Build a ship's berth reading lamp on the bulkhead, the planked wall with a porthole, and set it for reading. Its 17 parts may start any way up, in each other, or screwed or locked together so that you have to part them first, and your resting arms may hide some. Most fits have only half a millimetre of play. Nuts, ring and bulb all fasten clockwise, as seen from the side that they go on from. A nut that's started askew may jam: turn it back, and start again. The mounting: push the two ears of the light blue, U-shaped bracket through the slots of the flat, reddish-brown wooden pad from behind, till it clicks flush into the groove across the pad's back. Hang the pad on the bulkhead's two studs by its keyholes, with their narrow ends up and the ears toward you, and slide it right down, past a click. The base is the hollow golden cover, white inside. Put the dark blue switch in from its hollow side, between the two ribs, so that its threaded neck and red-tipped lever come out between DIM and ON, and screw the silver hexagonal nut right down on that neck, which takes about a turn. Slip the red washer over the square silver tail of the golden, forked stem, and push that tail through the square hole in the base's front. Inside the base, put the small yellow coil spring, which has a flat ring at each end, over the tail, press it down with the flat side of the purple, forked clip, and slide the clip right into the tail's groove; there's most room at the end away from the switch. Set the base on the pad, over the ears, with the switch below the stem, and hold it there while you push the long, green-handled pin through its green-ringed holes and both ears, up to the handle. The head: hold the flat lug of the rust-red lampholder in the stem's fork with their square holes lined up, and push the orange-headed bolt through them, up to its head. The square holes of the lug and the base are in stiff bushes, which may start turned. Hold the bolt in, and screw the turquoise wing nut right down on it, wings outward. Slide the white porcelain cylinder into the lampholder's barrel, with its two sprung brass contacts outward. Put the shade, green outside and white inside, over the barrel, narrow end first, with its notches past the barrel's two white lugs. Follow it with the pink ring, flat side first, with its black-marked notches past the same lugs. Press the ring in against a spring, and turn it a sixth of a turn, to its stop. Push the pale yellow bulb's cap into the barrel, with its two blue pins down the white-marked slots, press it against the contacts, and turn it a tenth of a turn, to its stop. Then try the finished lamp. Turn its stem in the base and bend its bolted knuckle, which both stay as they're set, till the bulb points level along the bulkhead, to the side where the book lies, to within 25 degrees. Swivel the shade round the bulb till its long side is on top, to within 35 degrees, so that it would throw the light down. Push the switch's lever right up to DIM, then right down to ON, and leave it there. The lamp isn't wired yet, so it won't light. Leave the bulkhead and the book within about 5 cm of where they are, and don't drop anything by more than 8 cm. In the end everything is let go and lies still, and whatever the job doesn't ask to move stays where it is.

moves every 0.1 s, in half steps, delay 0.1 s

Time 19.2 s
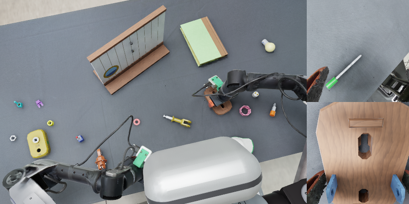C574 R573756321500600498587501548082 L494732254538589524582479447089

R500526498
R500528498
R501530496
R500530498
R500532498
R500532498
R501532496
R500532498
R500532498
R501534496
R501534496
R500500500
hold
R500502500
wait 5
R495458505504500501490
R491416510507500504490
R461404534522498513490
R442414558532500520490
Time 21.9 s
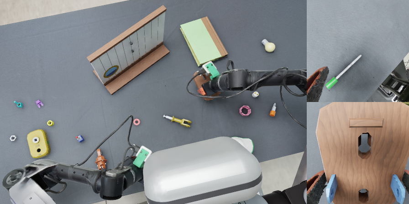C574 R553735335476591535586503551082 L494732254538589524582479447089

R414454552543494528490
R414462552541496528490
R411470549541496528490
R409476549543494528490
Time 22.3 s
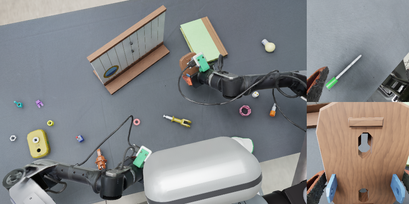C574 R538726346460571558584503555082 L494732254538589524582479447089

R407482547543494528490
R408486545541496528490
R406492544541496528490
R403494546540494530490
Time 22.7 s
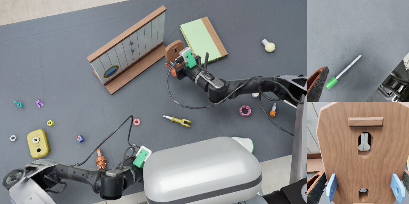C574 R521721358446538575582502558082 L494732254538589524582479447089

R403504548540494530490
R405510548543496528490
R435514524523498516490
R465512500
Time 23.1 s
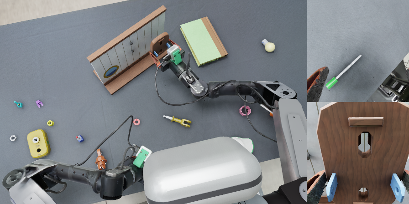C574 R504722368439502579579501561082 L494732254538589524582479447089

R484494496
R501488506
R502488509
R503490507
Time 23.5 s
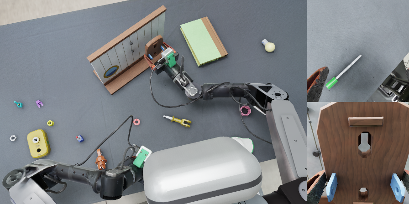C574 R501722367438502578578502562082 L494732254538589524582479447089

R501492504
R501496504
hold
hold
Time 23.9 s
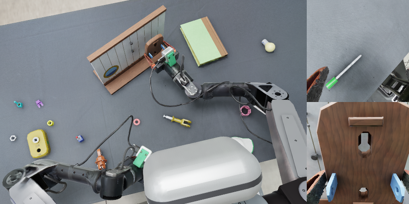C574 R502721367438502579579502562082 L494732254538589524582479447089

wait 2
R484492488
R468482476502500498490
R458476468
R451476464
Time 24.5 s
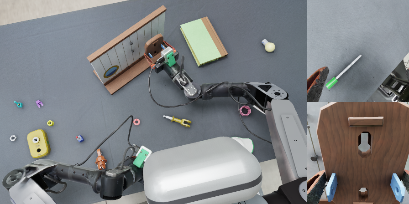C574 R500719366440502580580500560082 L494732254538589524582479447089

R450478466
R454478467500496500490
R466484476
R472484479
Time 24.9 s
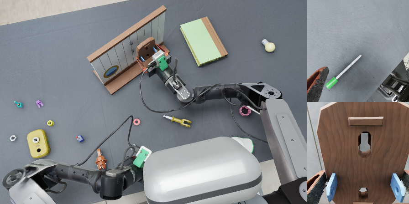C574 R492715361439502579579500561082 L494732254538589524582479447089

R475488482
R472486479
R475488482
R479492493
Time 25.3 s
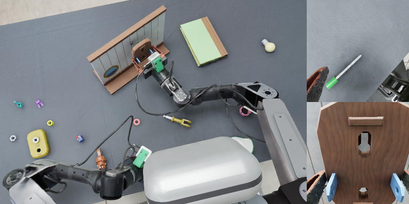C574 R490714359439502579579500561082 L494732254538589524582479447089

R481496502
R480496506
R482498506
R481498504
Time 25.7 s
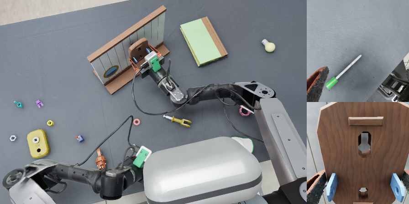C574 R487713359439502579579499561082 L494732254538589524582479447089

R483498502
R488498499
R492498498
R495498497
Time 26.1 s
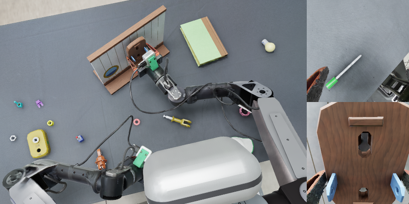C574 R485713360439502579579499561082 L494732254538589524582479447089

R495498497
R497498497
R497500497
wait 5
R496500499
R492498500500498502490
R491498502
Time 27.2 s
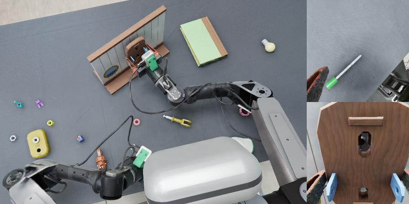C574 R484713360438502578578500562082 L494732254538589524582479447089

R495496505
R496496507
R496496507
R497498503
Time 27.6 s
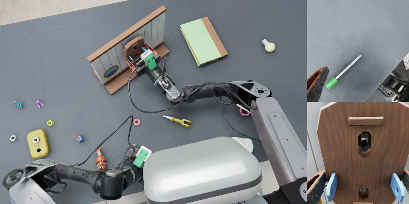C574 R483713361438502578578500562082 L494732254538589524582479447089

hold
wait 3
R499498504
R496498507
R496498509
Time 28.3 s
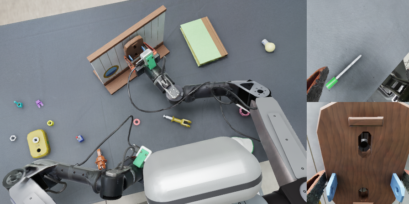C574 R483713362438502578578500562082 L494732254538589524582479447089

R494496509
R492498506
R492498506
R494498509
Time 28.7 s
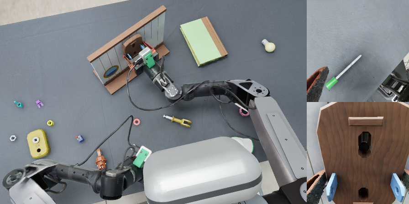C574 R482713363438502578578500562082 L494732254538589524582479447089

R494498509
R494498509
R494498509
R500500500
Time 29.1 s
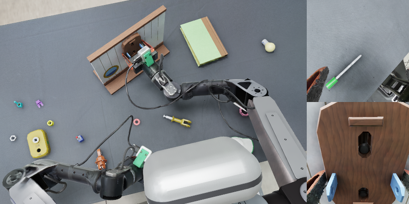C574 R481713364438502578578500562082 L494732254538589524582479447089

hold
R500500500
R502500498
R503500497
R503500497
R502500498
R502504498
R502504500
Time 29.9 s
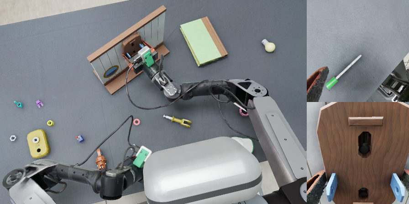C574 R481713364438501578578501562082 L494732254538589524582479447089

R502504500
R502504500
R502516498
R500518498
R500520500
R502520500
R502522500
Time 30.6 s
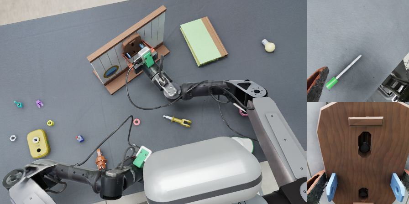C574 R481713364437499578578500562082 L494732254538589524582479447089

R502522500
R500524500
R500526500
R502528500
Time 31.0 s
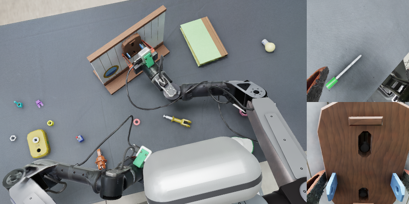C574 R481713364438498578578499562082 L494732254538589524582479447089

R502528500494500499490
R502530500494500499490
R502530500495500497490
R500532500493500496490
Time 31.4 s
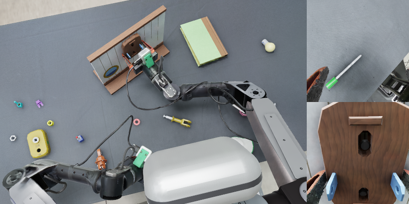C574 R481713364437497578578499563082 L494732254538589524582479447089

R502534500492500498490
R500534500492500498490
R500536500491500496490
R502536500491500496490
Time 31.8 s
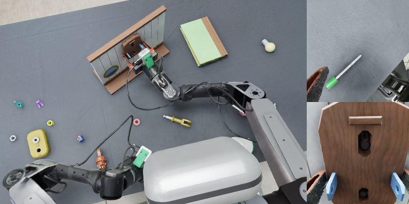C574 R481713364438496578578499562082 L494732254538589524582479447089

R502538500491500496490
R500538500491500496490
R502538500491500496490
R502540500491500496490
R500540500489500495490
